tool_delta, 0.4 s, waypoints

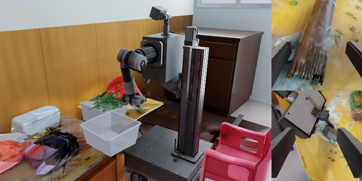R 100 673 2090, -49 83 -27, -48 0 88, 41. L 27 905 2104, 6 62 78, 96 -26 13, 55. Camera 896, 0 34 94, 100 0 0

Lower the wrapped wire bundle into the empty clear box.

R501498501500500500501 L500500503500500501445
